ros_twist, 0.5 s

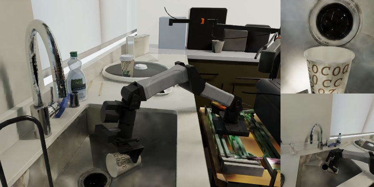R 427 295 -119, 15 16 -98, 73 -68 0, 74. Camera 280 972 403, 15 -92 -36, -99 -16 1

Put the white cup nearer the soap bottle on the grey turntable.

twist: {linear: {x: 0.015, y: 0.011, z: -0.008}, angular: {x: 0.02, y: -0.02, z: -0.01}}
gripper: {position: 0.074}
